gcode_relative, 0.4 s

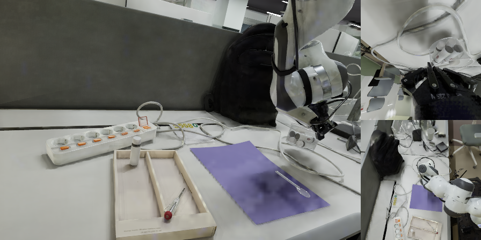R 474 -480 100, -11 -57 -81, 99 -16 -2, 6. Camera 78 330 350, 80 -48 -36, -45 -88 18

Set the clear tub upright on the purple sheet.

G91 G1 X1.4 Y1.5 Z14.4 A11.6 B-1.1 C11.0 S0.0
